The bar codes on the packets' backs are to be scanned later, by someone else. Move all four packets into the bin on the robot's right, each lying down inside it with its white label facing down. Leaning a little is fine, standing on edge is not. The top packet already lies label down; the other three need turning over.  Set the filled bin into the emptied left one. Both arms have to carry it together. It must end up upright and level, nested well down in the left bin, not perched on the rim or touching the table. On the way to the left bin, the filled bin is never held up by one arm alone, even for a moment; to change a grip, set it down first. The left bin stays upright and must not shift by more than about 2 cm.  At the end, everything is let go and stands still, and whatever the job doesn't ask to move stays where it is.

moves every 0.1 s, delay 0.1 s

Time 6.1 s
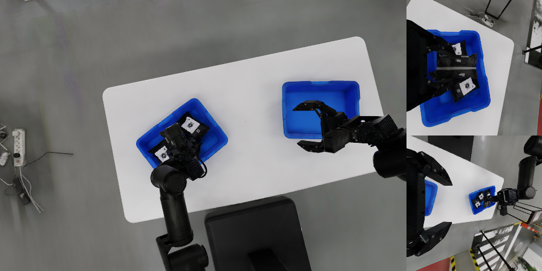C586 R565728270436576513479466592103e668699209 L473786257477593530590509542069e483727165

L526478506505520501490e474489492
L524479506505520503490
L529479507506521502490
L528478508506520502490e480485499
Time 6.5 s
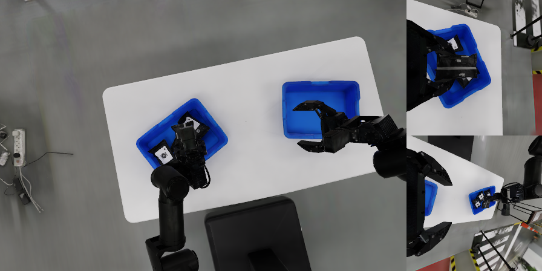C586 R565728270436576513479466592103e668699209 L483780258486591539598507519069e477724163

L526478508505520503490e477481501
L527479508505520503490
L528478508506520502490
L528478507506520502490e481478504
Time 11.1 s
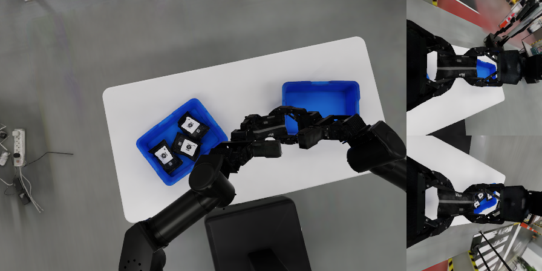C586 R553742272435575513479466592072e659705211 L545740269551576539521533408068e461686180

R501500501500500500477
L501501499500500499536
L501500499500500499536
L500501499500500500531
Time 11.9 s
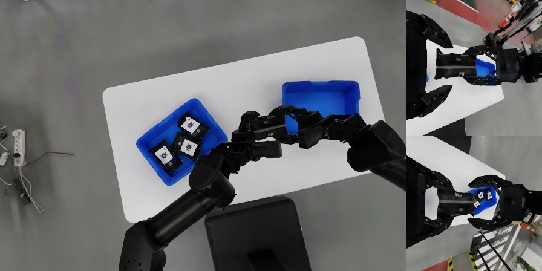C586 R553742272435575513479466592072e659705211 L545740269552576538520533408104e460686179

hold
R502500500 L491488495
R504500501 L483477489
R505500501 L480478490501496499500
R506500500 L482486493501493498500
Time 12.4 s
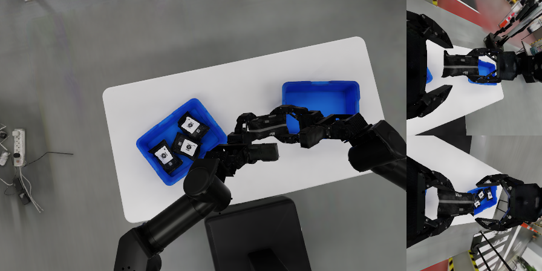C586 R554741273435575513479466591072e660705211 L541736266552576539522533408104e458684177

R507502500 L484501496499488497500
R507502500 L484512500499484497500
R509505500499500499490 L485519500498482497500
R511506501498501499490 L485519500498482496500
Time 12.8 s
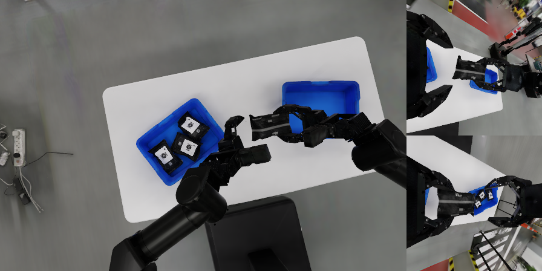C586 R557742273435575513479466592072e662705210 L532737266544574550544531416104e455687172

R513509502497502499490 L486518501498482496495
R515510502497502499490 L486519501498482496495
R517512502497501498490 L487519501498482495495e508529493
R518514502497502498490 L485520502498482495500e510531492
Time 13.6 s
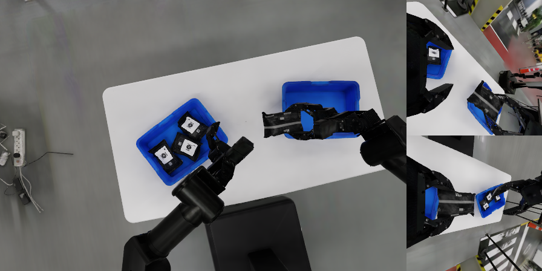C586 R571751276440579510482475595072e666704207 L519751270519572566584523450099e461706166

R519515502496503498490 L484521502498481495495
R520515503496503498490 L484521501498481495495
R519515502496502498490 L485522501498482495495e512517494
R519515502496502498490 L485521502498481496500e512516495
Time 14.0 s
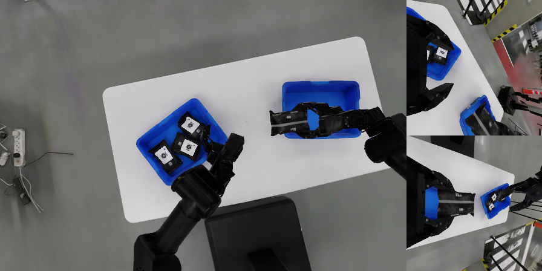C586 R579757277442581508485480597072e668704206 L512758271505573569595517474095e467715164

R519515502496502498490 L484521501498481496500
R520516502496502498490 L486521501498482495500
R519516502496502498490 L484522501498481495500
R519516502496503498490 L485521501498481495500
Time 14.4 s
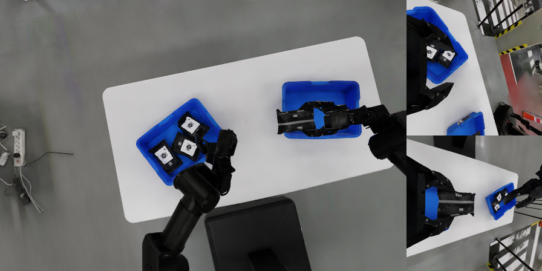C586 R586763279445583506488485598072e669704205 L504766273490574567599512501094e473722163

R519515502496503498490 L485522501498481496495
R519516501495502497490 L484521502498481496495
R519516502496502497490 L485521501498482495495
R519515503496502498490 L484521501498481496500
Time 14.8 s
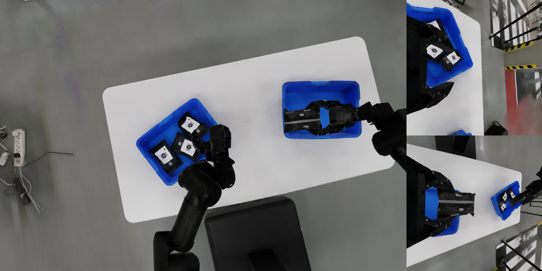C586 R593768280448585503491490599072e670704204 L499772274478576562597508524091e479727162

R519515502496502498490 L484521501498481496500
R519516502496502498490 L486521501498481496500
R517516502496502498490 L483520501499481496500
R518516502496502497490 L485521502499481496500
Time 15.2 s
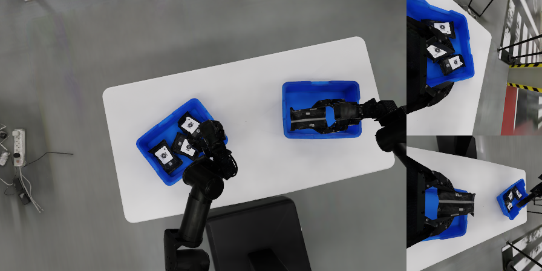C586 R601774281450587501494496600072e669704205 L492779275466578553587504550089e487730164

R518515502496502497490 L483523502498481496500
R517514503497502498490 L485523503498482496500
R510509502 L490513502499489498500
R506506500498500499490 L495513502499494498495
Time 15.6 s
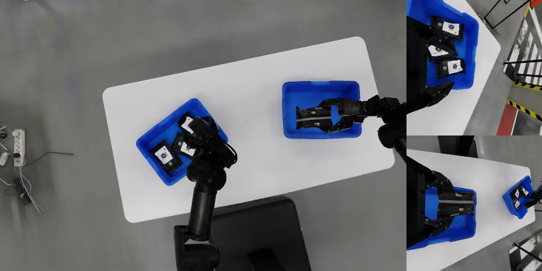C586 R609779283453588498497500600072e668704205 L485789275458581541571501570089e495731168

R504505499 L495514504500495499500
R505505500499501499490 L495515504500495499500
R504505500 L497512503500497499500e497495507
R503504500 L497509503500497499500e494494506
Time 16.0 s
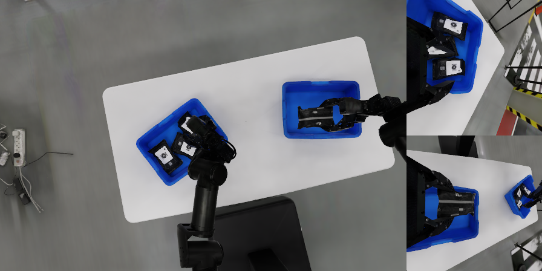C586 R611781283453588498498502600072e668705206 L484794277457582539567500575085e496730170

R503504499 L495507502
R501504499499500500490 L498507502500498500500
R502504499 L498507502
R502504499498500499490 L499507503500498499500
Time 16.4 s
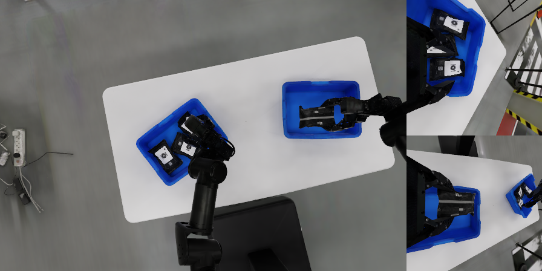C586 R612782283454589497499502600072e667705206 L482797277456582537565500576085e496729172

R501503499 L498506502
L499503501e496496504
Le495496503
L498499500
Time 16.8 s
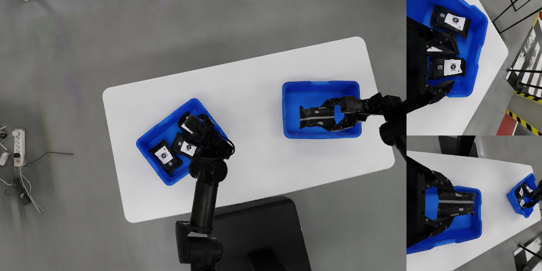C586 R613782283454589496499504600072e667705206 L482798278456582537563499577085e496728173

hold
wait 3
R497514499 L498505502
R493529498 L496511503500499500500
R493534496 L496512503
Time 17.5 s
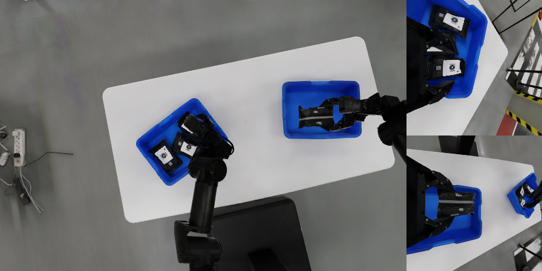C586 R612785283454589497499503600072e665706207 L481800278456582537563499578085e495728174

R494535496 L497512503
R494536498 L496513504
R495526496 L498510502
R497520497 L498508502
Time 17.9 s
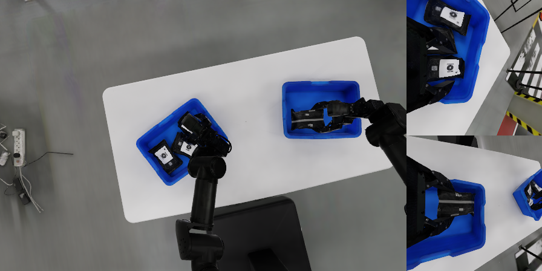C586 R609799282454589496498504600072e658711208 L479805279456582536563500578085e497727176

R498519500 L498508503500499500500e499493509
R496520499 L497509502e499492510
R497518500 L496508503
R498510500500500500514 L497505502500501501463
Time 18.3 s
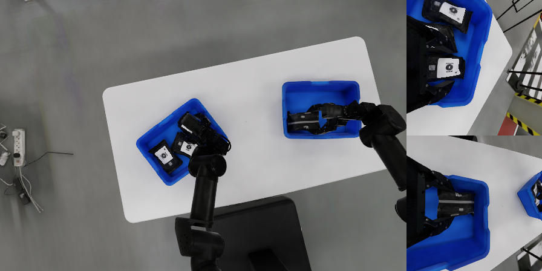C586 R607807282454589496498504600072e653713209 L478809280455582535562500579085e497725179

R500503500500500500511 L500502501500501500463
R500500501501500500509 L501500501500500500470
L501501500500500500484
L501501499500500500483
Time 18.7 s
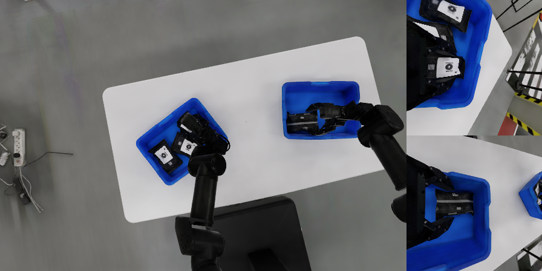C586 R607808282454589496498503600081e651713209 L478809281455582536562500578066e498724180

L501501499500500500483
hold
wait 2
R504481502499500501511 L505486496
R507462504499500501511 L509470492
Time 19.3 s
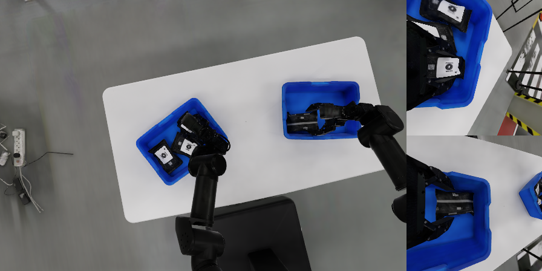C586 R608806281455589495498505600083e653712209 L479807279455582535562501579066e496725178

R506449507497504504510 L512460494502501498490
R501446504493507507505 L512459494502502496490
R494457500490509508500 L514459493504503493490
R487467499490510509500 L515458494507504490490
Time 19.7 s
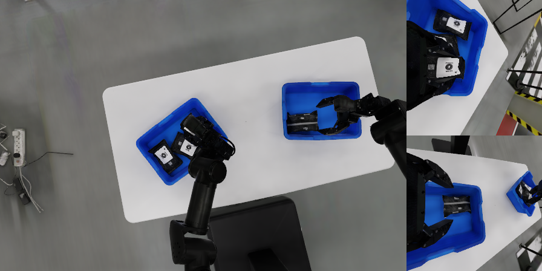C586 R610787282448585491507515599093e660709208 L485791276460584538563495577066e490728171

R482477495489511510500 L518468496508504487490
R482480494488511510500 L521476499508504487490
R481482492488511510500 L524481501507505486490
R480482493488511510500 L525482502507505486490
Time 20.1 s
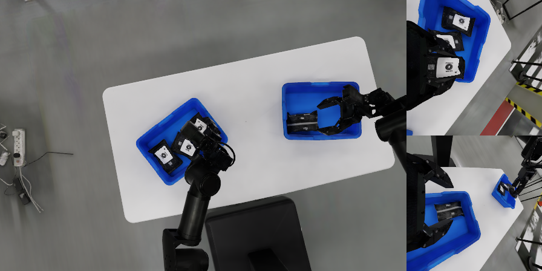C586 R603779279435575487519533592093e660708208 L494781275480585549565475571066e485729163

R480482492488510510500 L523482502508504487490
R480482492488510510500 L525483501508505486490
R480481493488511510500 L524483501507505486490
R481482493488511510500 L522482502507504487490
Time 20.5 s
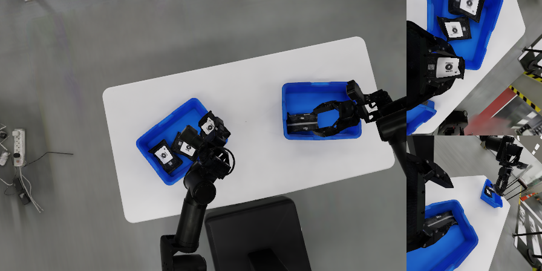C586 R596773276425564485526550582093e660710207 L503775276498582557564457564066e484731159

R481482493488511510500 L524482502508504486490
R481482493488511510500 L525483501508505486490
R481481493489511510505 L523484500507505487490
R482481493488511510505 L524483501507505486490
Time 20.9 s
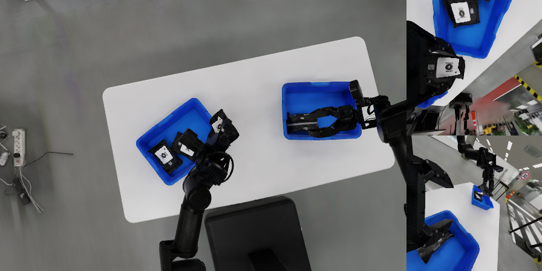C586 R588766273414549489531569565094e660713204 L515767277520573566556436553066e483732154

R482481492488511510505 L524482502507504486490
R482481493488511510500 L524482501507504486490
R482481493488511511500 L526482501508505486490
R482481493488511511500 L524483501508505486490
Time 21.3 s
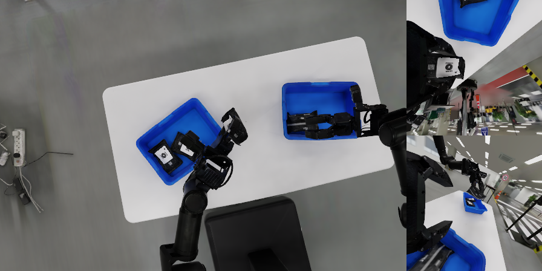C586 R582760270408538494531582549099e657718201 L524761277536561570546423544066e484733152

R482481493488511511500 L524484501507505486490
R483480494488512511500 L524485501507504486490
R483479494488512511500 L524484502507504486490
R484478494488512511500e486517480 L525484501506505486490
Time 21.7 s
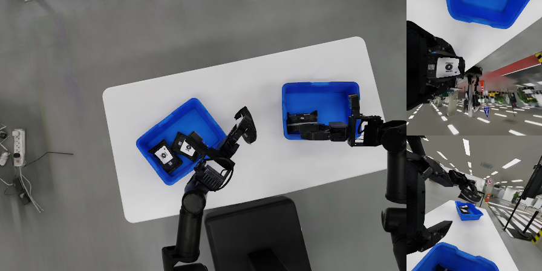C586 R574753267403525504525593528099e650727194 L534754278552544573532411531066e486735150

R486481495488512510500 L524483502507505487490
R486485494487513510500 L524483502507504486490
R484484493486513512500 L525483502507505486490
R484484493485513512500 L525483502507505486490
